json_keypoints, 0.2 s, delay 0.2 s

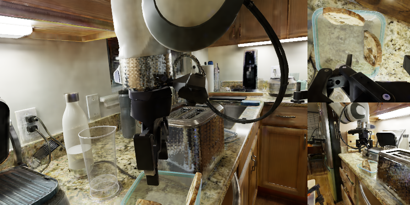R 501 91 147, -1 -6 -100, -28 96 -6, 82. Camera 315 389 348, 52 -83 -19, -85 -52 -7
{"arm": {"points": [501.2, 99.2, 266.7, 514.9, 42.8, 150.0, 486.1, 140.1, 143.9]}}

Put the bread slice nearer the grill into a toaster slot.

{"arm": {"points": [519.0, 107.9, 257.9, 536.7, 48.4, 143.1, 506.8, 145.9, 133.7]}}
